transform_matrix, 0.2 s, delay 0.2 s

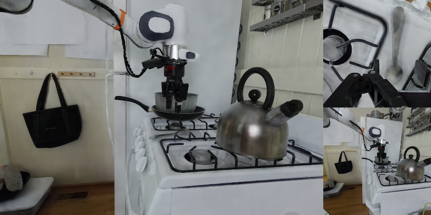R 496 -408 134, 1 -2 -100, 56 83 -1, 56. Camera -108 -661 251, 88 44 -17, 45 -89 4
matrix: -0.830 0.558 0.010 0.496 0.558 0.830 -0.016 -0.408 -0.017 -0.008 -1.000 0.134; gripper: 0.056

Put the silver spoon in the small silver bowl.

matrix: -0.814 0.581 0.000 0.504 0.581 0.814 -0.004 -0.414 -0.002 -0.003 -1.000 0.137
